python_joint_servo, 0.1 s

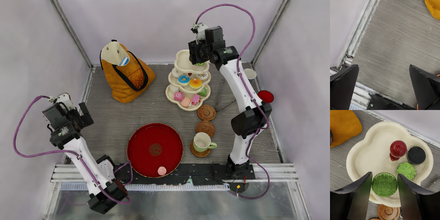R joints 19 108 121 -46 -6 -5, 479 -121 331, 76 38 -53, 45 -89 1, 41. L joints 39 44 60 -57 10 9, 178 418 248, 69 33 -65, 43 -90 -1, 86. Camera -185 -6 963, 50 4 -86, 1 -100 -4
right.servo_j([0.330, 1.886, 2.118, -0.799, -0.099, -0.079])
right.gripper.move(0.041)
left.servo_j([0.673, 0.762, 1.041, -0.987, 0.173, 0.157])
left.gripper.move(0.086)

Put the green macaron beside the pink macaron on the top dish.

right.servo_j([0.338, 1.884, 1.989, -0.668, -0.089, -0.065])
right.gripper.move(0.034)
